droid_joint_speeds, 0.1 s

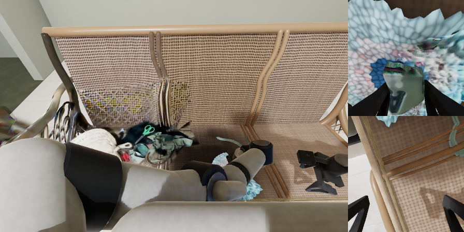R joints 3 95 -26 -104 15 -4 -43, 345 -417 113, 8 29 -95, 96 -28 0, 89. L joints 7 -44 -29 -36 -98 54 -56, 412 -192 28, 0 0 -100, -98 -18 0, 40. Torso joints 278. Base. Camera 64 57 720, 70 1 -71, 1 -100 -1

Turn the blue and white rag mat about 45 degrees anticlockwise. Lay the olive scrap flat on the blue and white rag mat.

[0.00, 0.00, 0.00, 0.00, 0.00, 0.00, 0.00, 0.01, 0.02, 0.08, -0.17, -0.11, 0.09, 0.05, -0.06, 0.31, 0.000, 0.000, 0.000, 0.00]
